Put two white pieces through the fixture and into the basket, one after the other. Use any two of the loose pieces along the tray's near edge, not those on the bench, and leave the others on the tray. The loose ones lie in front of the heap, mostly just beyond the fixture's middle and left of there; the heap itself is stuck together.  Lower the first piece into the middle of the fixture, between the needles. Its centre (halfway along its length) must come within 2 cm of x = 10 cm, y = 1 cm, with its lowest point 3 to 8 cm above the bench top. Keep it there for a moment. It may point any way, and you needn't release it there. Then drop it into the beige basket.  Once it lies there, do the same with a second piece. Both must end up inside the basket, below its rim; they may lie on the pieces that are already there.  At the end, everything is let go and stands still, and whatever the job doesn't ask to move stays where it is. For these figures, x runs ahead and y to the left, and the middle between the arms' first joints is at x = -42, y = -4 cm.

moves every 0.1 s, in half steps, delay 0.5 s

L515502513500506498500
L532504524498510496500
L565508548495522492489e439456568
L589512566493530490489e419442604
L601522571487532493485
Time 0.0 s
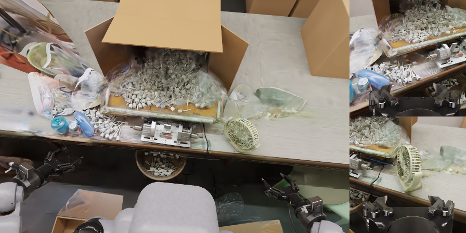C562 R608743311478559578596501527088e588715170 L390741335539557572587501451088e375707195

L601522573488532495490
L603518573488532499487
L603516573488530501491
L605514571488528503487e475462666
L605516569488526507491
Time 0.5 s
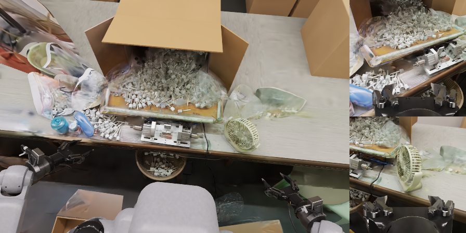C562 R608743311478559578596501527088e588715170 L408743347556557560576493435076e363701213

L607516567489524509487
L607512567489524511491
L607510567491524515487
L611506567493524515491
L613504566497524516487
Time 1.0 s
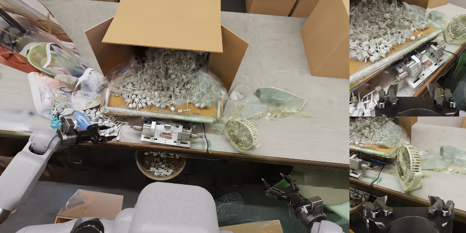C562 R608743311478559578596501527088e588715170 L435747365568563536556486419057e354693253

L611506567499522520491e594444642
L611508565500520522488e609434631
L607510565504520524492
L609516563505520522495
L610522559507520522500
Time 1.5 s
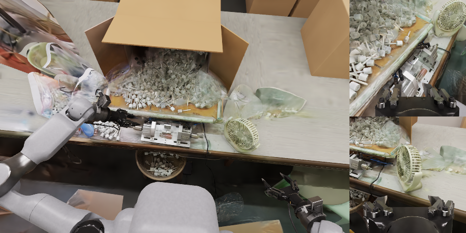C562 R608743311478559578596501527088e588715170 L464750382565574516539485409039e366685293

L598526549507516520500e635456569
L585528540507514516500e624458550
L544520535509510513500
L528512522507506508500
L511506511
